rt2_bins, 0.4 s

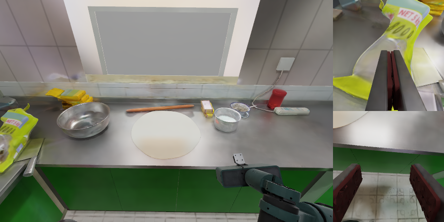R 502 -239 179, 69 -10 -72, 1 -99 14, 43. L 606 822 195, 87 16 -47, 18 -98 0, 0. Base. Head 0 34. Camera 153 2 663, 83 0 -56, 1 -100 1

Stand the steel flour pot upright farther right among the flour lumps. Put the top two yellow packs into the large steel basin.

0 128 128 128 128 128 128 127 128 128 128 128 128 128 255 144 125 128 128 128
